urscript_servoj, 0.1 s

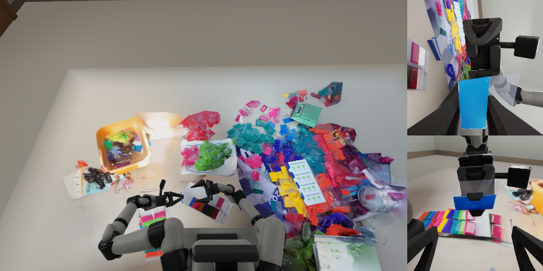R joints -1 18 -31 -88 10 -19 -73, 358 116 211, -23 97 -4, 97 23 7, 77. L joints -5 71 -30 -97 89 42 -61, 342 185 209, 21 -97 -11, -12 -13 98, 26. Camera -89 49 1465, 55 1 -83, 0 -100 -2
servoj([-0.0095, 0.3226, -0.5443, -1.5336, 0.1720, -0.3232, -1.2801]) # right
rq_move(38) # right
servoj([-0.0956, 1.2430, -0.5265, -1.6983, 1.5518, 0.7362, -1.0673]) # left
rq_move(182) # left

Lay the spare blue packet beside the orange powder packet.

servoj([-0.0280, 0.4575, -0.5267, -1.6384, 0.1864, -0.2499, -1.2649]) # right
rq_move(15) # right
servoj([-0.1046, 1.3410, -0.5215, -1.7231, 1.5022, 0.7214, -1.0785]) # left
rq_move(193) # left
